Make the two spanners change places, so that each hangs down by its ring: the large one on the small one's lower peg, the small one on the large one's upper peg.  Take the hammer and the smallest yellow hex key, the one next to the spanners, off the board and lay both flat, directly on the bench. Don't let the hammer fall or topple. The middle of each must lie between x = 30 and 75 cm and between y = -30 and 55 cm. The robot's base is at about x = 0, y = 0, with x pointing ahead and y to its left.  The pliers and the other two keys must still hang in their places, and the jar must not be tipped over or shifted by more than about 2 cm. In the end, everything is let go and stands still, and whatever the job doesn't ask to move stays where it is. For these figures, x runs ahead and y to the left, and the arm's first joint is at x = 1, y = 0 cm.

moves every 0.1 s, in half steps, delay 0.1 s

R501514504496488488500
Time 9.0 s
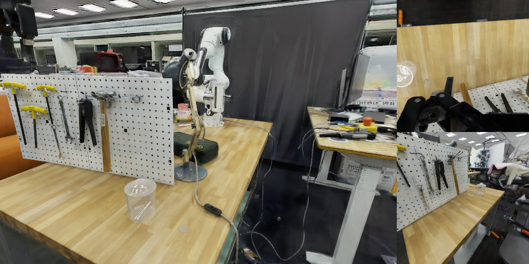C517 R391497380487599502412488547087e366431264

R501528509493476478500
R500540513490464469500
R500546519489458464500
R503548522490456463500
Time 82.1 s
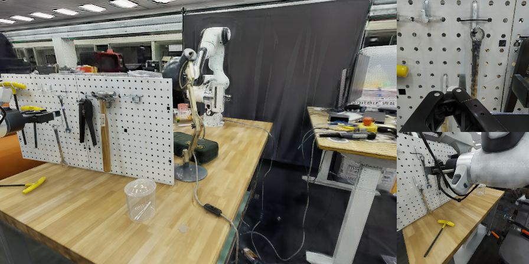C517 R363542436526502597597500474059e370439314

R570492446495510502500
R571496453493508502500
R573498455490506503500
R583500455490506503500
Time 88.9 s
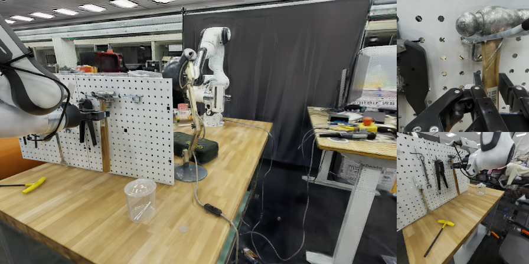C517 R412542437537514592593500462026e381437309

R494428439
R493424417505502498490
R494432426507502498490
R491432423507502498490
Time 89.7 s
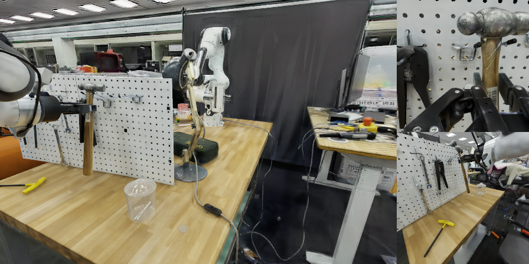C517 R409533417537515592593498463026e374430287

R483460426508502503490
R471478431497500497490
R458492437486498493490
R451506458474494484490
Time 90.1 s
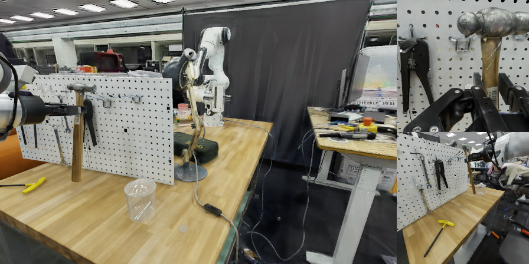C517 R407534407537518591593497463026e371430278

R451512477465492479490
R453516494462492476490
R458522506458492475490
R461524516458490475490
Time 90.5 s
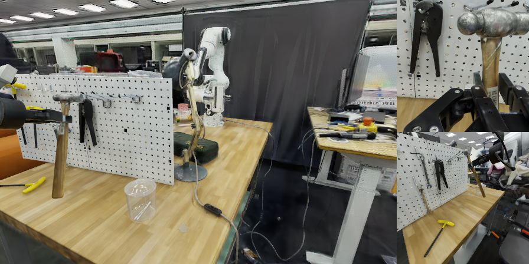C517 R399540399536533587593482469026e368430273

R462528523458488475490
R465536528457484477490
R465544532455480476490
R469552536457476479490
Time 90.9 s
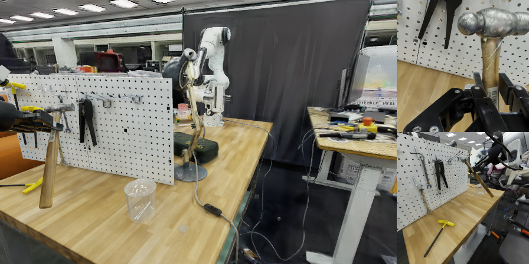C517 R392548397535550579591462483026e368430276

R471556541459472479490
R474560544460468480490
R476562545462466481490
R477562547465462484490
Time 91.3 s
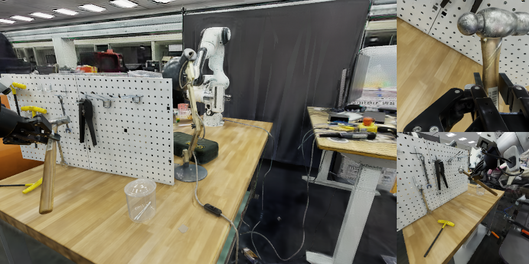C517 R388556398532561573587451503026e370430284

R479564548467460486490
R481564548467456486490
R483566549469454487490
R485566550469454487490
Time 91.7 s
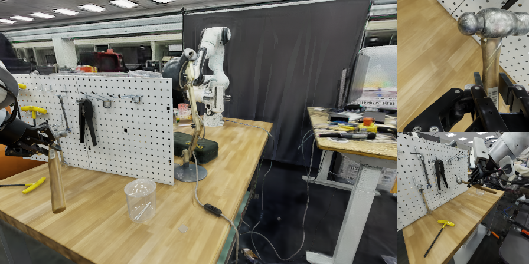C517 R385566399524571566580447528026e375432295

R485568548469454487490
R487570549469454487490
R486570546469454487490
R484572545468454489490
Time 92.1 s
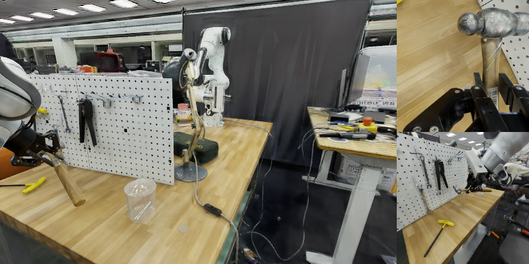C517 R384576401516579559566447553026e381436307

R480572546468454489490
R478572545468454489490
R478574545469452487490
R479576543472454488490
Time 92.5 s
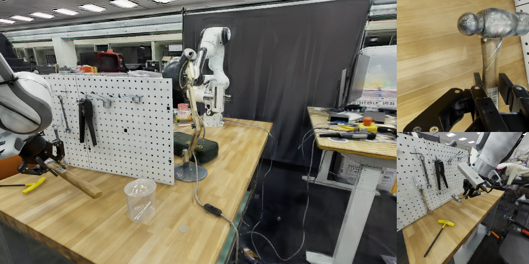C517 R382587403511588547549455574026e384442318

R482578540476458490490
R488558536484468492490e442556575
R493554533491480495490e468550563
R495548532497486497490
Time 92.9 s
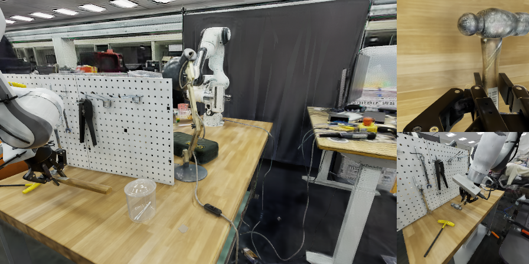C517 R380597405508593537534463586026e379448328

R496542528500490500490
R502532526
R506528525
R505524527
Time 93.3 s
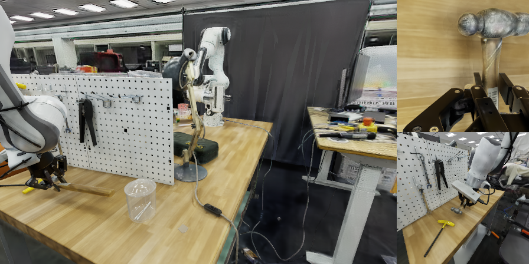C517 R379603405507593535529464589026e379452333

R503522527
R500522525
R500522525
R500516525
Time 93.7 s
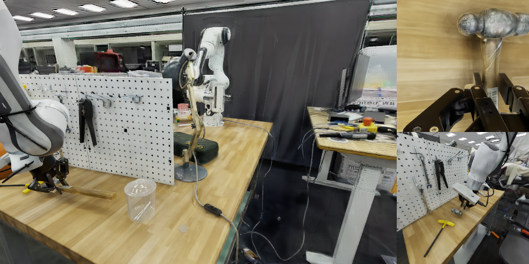C517 R379606406507593535528464589026e382454335

R500516523
R500514523
R500512523
R500508523
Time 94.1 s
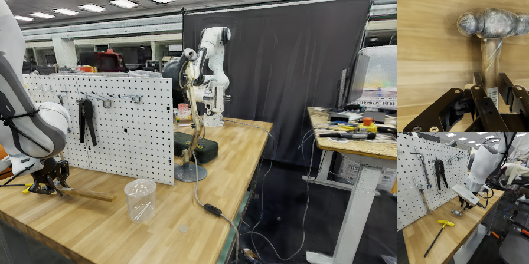C517 R379608406507593535528464589026e383456336

R501506522
R501504522
R501502522
R501502522
